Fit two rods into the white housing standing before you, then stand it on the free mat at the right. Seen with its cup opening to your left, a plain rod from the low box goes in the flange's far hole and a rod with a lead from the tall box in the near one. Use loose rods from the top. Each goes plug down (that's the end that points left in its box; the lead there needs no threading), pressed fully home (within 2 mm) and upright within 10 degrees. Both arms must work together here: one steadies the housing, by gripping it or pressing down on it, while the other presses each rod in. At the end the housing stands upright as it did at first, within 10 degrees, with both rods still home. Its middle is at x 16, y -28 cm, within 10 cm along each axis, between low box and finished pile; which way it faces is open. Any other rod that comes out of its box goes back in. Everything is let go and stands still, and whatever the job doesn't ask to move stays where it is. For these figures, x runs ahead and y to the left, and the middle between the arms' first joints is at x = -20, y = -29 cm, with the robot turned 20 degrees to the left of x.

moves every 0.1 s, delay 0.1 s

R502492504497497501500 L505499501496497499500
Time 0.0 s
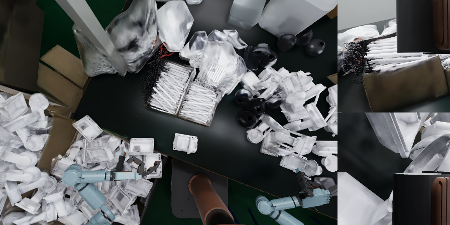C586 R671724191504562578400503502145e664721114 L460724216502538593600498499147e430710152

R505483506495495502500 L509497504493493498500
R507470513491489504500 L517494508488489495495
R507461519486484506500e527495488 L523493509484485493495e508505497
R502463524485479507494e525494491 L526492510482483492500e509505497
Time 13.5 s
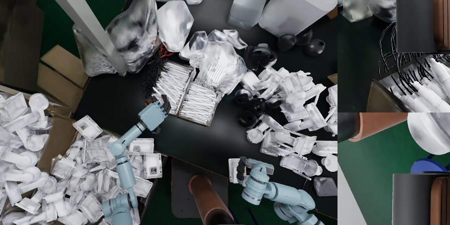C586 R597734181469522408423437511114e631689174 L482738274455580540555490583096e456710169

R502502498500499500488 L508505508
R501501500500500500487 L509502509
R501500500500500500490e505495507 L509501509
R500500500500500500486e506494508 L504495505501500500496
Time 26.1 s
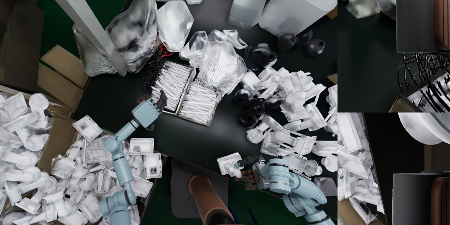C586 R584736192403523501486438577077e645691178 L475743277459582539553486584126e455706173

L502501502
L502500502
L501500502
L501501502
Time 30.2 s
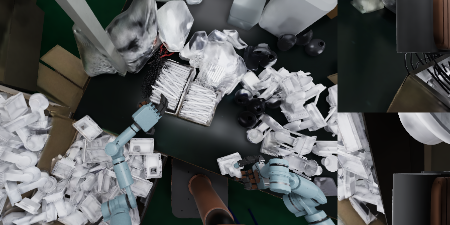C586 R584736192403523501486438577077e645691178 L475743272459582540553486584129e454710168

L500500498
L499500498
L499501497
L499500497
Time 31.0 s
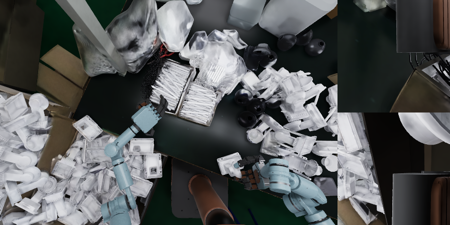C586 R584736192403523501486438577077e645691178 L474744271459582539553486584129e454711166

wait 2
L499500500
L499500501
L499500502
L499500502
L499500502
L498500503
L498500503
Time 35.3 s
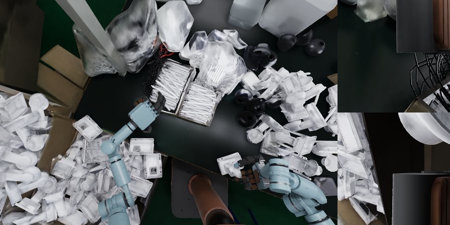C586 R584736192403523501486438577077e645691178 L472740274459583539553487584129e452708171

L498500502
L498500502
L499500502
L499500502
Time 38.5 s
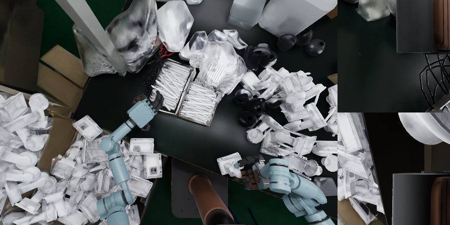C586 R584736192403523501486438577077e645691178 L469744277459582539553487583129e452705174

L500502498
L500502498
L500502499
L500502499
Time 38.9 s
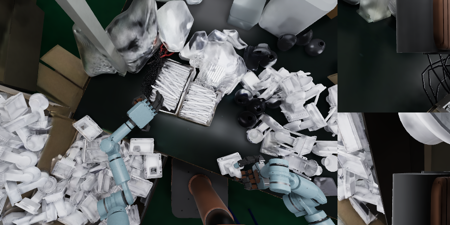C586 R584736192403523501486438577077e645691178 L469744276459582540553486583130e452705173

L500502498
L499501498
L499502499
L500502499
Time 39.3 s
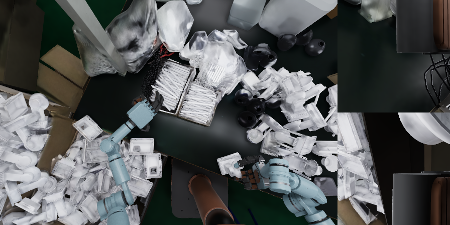C586 R584736192403523501486438577077e645691178 L469744276459582540553486584130e452706173

L500502498
L500502498
L500503498
L500503498
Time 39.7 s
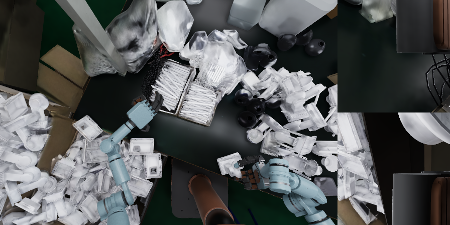C586 R584736192403523501486438577077e645691178 L468745276458581540553485584131e452706173

L500503497
L500502498
L500500500
hold
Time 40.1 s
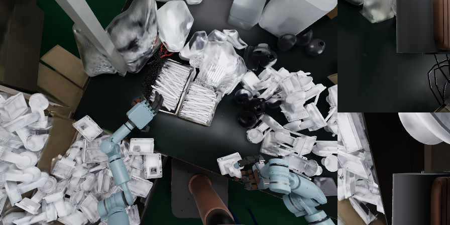C586 R584736192403523501486438577077e645691178 L468745276458581540553485584131e452706172

hold
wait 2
L499502498
L499502496
L499502496
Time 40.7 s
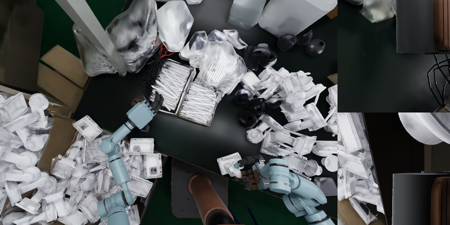C586 R584736192403523501486438577077e645691178 L468745276458581541553485584131e452706172

L500502496
L500502496
L499502496
L499502497
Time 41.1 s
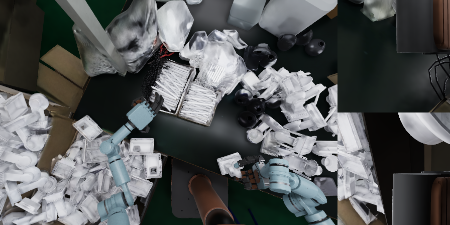C586 R584736192403523501486438577077e645691178 L468745275459581541553485584132e451707171

L500502497
L500501496
L500502496
L499502497
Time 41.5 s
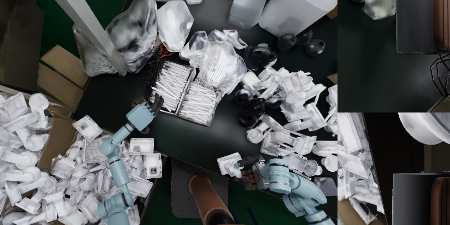C586 R584736192403523501486438577077e645691178 L468745274459582541553485584132e451708170

L500501497
L500501497
L499502497
L499502497
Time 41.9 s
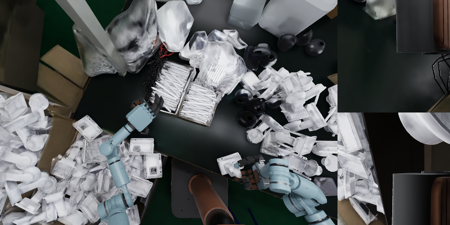C586 R584736192403523501486438577077e645691178 L467745273459582541553485584132e451708169

L500501497
L500501497
L500502498
L500502499
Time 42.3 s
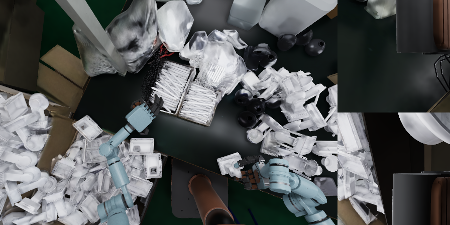C586 R584736192403523501486438577077e645691178 L467745272459582541553485584132e451709169

hold
hold
L501501498
L501501498
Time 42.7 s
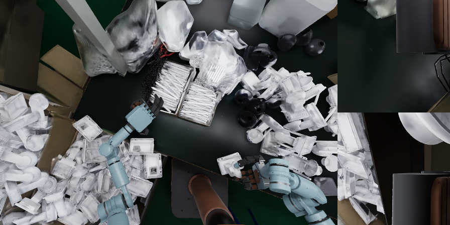C586 R584736192403523501486438577077e645691178 L467745272459582541553485584132e451709169

hold
hold
hold
L501498502
L501495504
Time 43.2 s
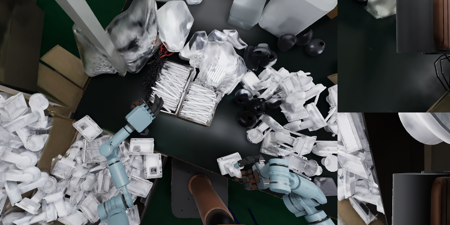C586 R584736192403523501486438577077e645691178 L467745272459582541553485584132e451709169

L501493505
L501491505
L504486504501500500492
L506482503502500499492
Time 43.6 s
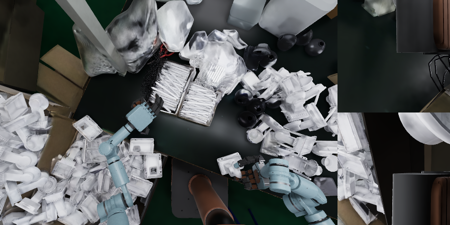C586 R584736192403523501486438577077e645691178 L468743273460583539553486584127e451708170

L518484504504500497474
L528486506506501495476
L533490506506502494471
L534493506506501494476
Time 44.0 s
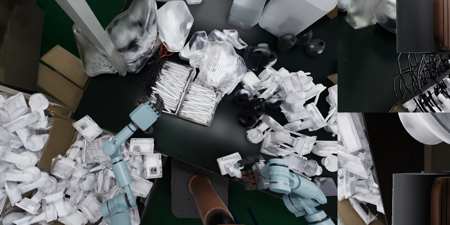C586 R584736192403523501486438577077e645691178 L476736275463581545553479582084e455709170

L531499507505501494469
L527503509503501495477
L519507510501500497478
L512509510501500499486
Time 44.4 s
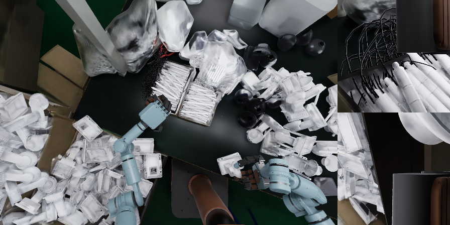C586 R584736192403523501486438577077e645691178 L488737278469581551552470580035e462709171

L506506505
L502500501
hold
hold
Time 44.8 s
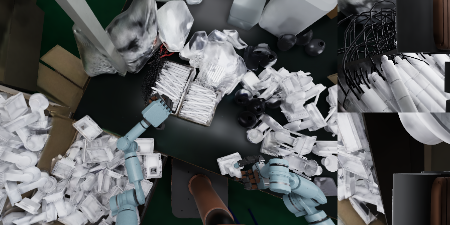C586 R584736192403523501486438577077e645691178 L490739280470580551552469580023e464707174

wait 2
L500501501
L501502501
L501502501500500501500
L501501501
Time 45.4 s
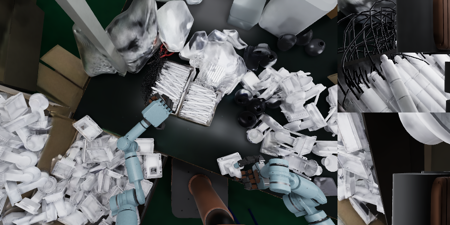C586 R584736192403523501486438577077e645691178 L490739280470580551552469580023e464707174

L501501502500500501500
L501502502
L502502501500500501500
L502502501
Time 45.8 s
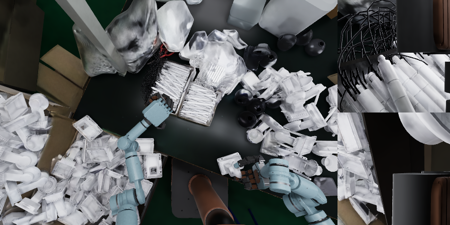C586 R584736192403523501486438577077e645691178 L491740281469580551552469580023e465706174

L501501502500499501500
L501501502
L501502501
L500503500
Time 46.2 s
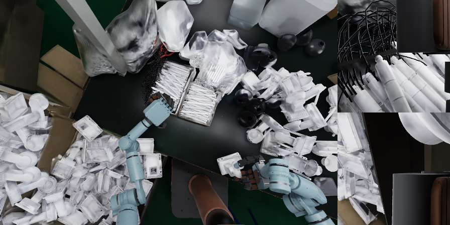C586 R584736192403523501486438577077e645691178 L491740281467580551552470580023e465706175

L500502500
L500502500
L500502501
L501503501
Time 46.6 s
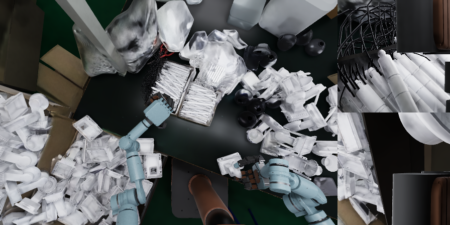C586 R584736192403523501486438577077e645691178 L491741281467580551552471580023e465706175

L501503500
hold
L500501500
L500502501
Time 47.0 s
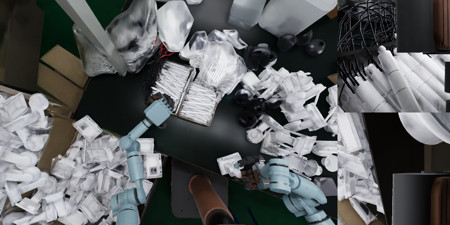C586 R584736192403523501486438577077e645691178 L491742281467580551552471580023e465706175

L500502501
L500502500
hold
L500502500
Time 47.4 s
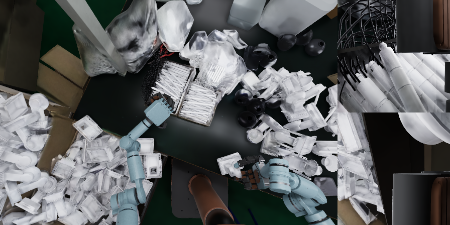C586 R584736192403523501486438577077e645691178 L491743281467580551552471580023e465705175

L500503501
L500503501
L500502500
L500502499
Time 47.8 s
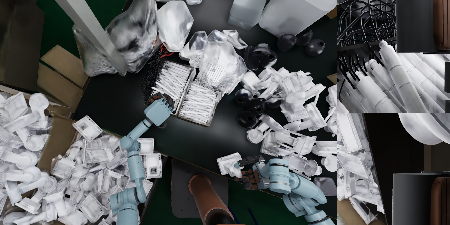C586 R584736192403523501486438577077e645691178 L491744282467580551552470580023e465705176

L500502500
L500502500
L499503499
L499502499
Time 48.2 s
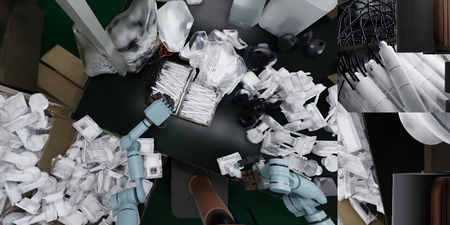C586 R584736192403523501486438577077e645691178 L491744282467579551552470580023e465705176

L500502500
L500503500
L500500500
L500500500
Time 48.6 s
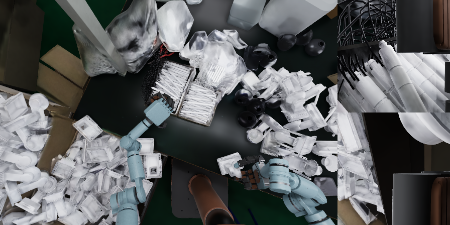C586 R584736192403523501486438577077e645691178 L491744282468579552552469580023e465704177

hold
L500500500
L500499499
hold
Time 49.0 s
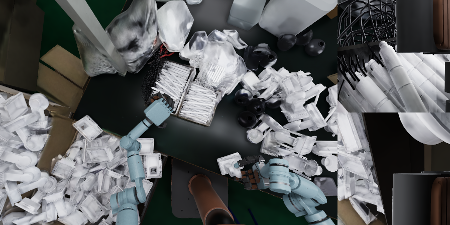C586 R584736192403523501486438577077e645691178 L491744282468579552552469580023e465704177

hold
hold
hold
L500501500500500500495
L500501500500500500495
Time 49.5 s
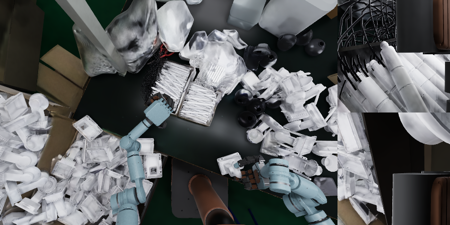C586 R584736192403523501486438577077e645691178 L491744282467579552552469580024e465705176

L500501500500500500491
L500501500500500500494
L500500500500500500494
L500500500500500500495
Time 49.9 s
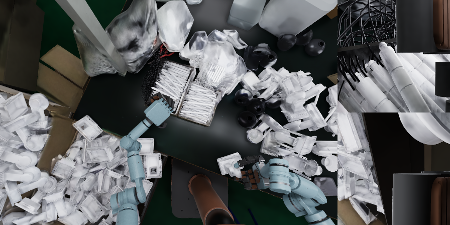C586 R584736192403523501486438577077e645691178 L491744282467579552552469580013e465705176

hold
hold
L500495500
L500491500
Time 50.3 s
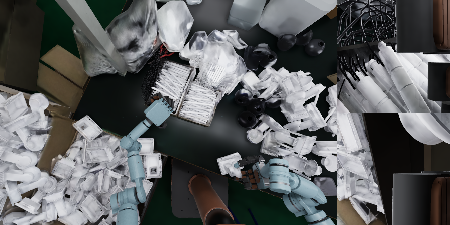C586 R584736192403523501486438577077e645691178 L491744282467579552552469580005e465705176

L500485501
L500480500
L500481500
L500483500
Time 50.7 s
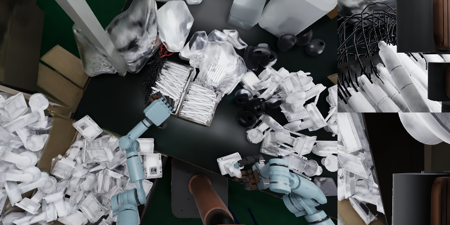C586 R584736192403523501486438577077e645691178 L492737282468580551552470580005e465706174

L500490500
L500498500
hold
hold
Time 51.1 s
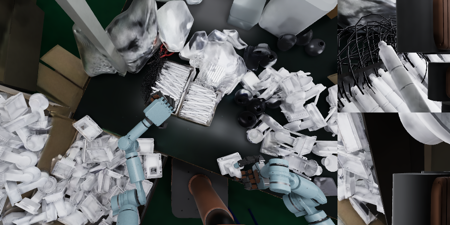C586 R584736192403523501486438577077e645691178 L492734281468579552552469580005e466707173

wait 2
L507495496498500498500
L514491491495500497500
L525485483492500496500
L534480477489500494500
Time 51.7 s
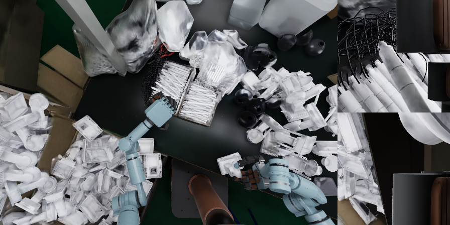C586 R584736192403523501486438577077e645691178 L494733280470582548551472581005e466708172

L540480472487500492500
L542480469486499491500
L543485466485499489500
L542490463484500488500
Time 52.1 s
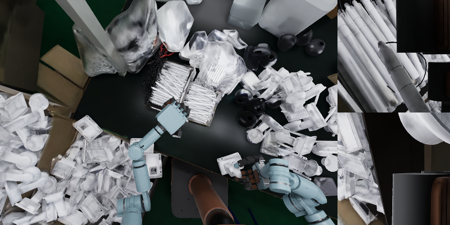C586 R584736192403523501486438577077e645691178 L513723265483595525547486587005e471713164

L541497461483500487500
L541500460483500486500
L542503460484500486500
L542504461485500487500e531504473
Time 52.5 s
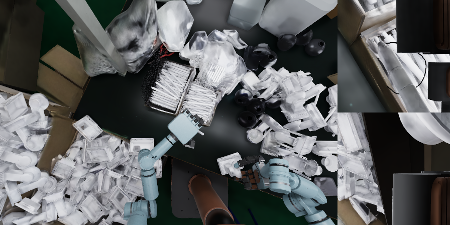C586 R584736192403523501486438577077e645691178 L531722248503600498546500589005e479716155

L544505462485501486500e533501473
L546504464485501485500
L547507465485501483500
L547509466485501481500
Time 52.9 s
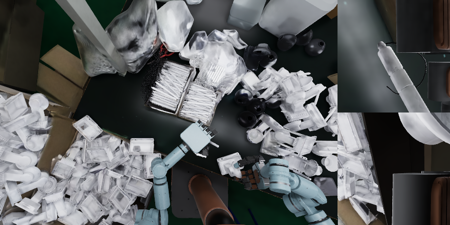C586 R584736192403523501486438577077e645691178 L549724232524594476548510587005e491716144

L544516468485500478500
L541521471485500477500
L534528473485501477500
L528531476488500478500
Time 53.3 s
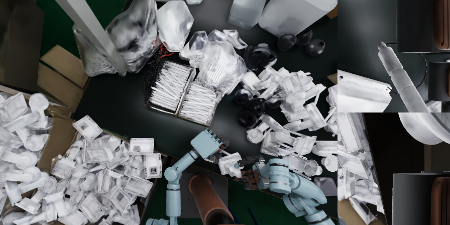C586 R584736192403523501486438577077e645691178 L567732219550575457552513584006e501714134

L519529479492500485500
L513525481495500492500e498501501
L508519485497500497500e495503499
L506516487
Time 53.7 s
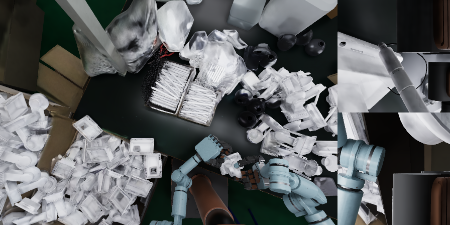C586 R584736192403523501486438577077e645691178 L575743210563559450554512583006e504712134

L503508494
L501502498
hold
hold
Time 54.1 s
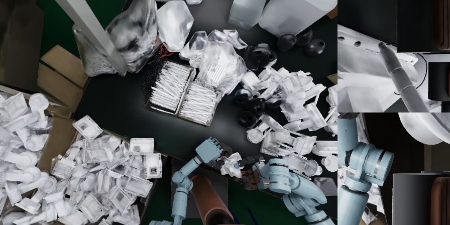C586 R584736192403523501486438577077e645691178 L576747208563559449555513583006e503713133

L500503494
L501507488501499500500
L503509488
L504508492
L503506496
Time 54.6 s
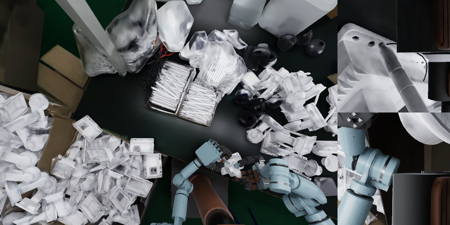C586 R584736192403523501486438577077e645691178 L576749204563560451554512583006e503713131

L502504499e494503500
Le494503499
hold
hold
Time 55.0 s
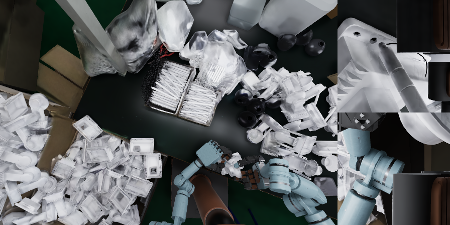C586 R584736192403523501486438577077e645691178 L577750203564559451554511584006e503713131

hold
L499501498499499500500
L499503497498499501500
L501505497
L502504499
